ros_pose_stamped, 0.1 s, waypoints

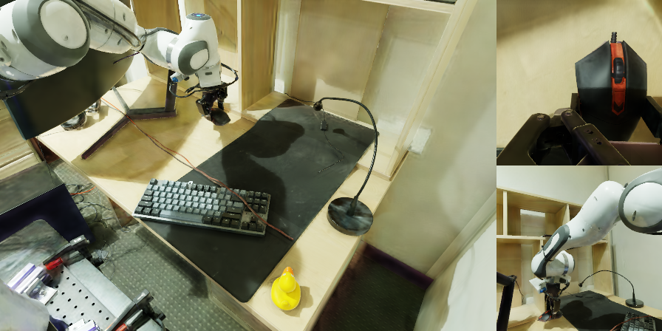R 786 165 72, 15 4 -99, 99 0 16, 63. Camera 96 -467 630, 62 43 -66, 58 -82 1
pose: {position: {x: 0.7864, y: 0.1649, z: 0.0719}, orientation: {x: 0.703, y: 0.707, z: 0.070, w: 0.040}}
gripper: {position: 0.0631}

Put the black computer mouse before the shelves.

pose: {position: {x: 0.8029, y: 0.1795, z: 0.0418}, orientation: {x: 0.706, y: 0.704, z: 0.056, w: 0.056}}
gripper: {position: 0.0228}
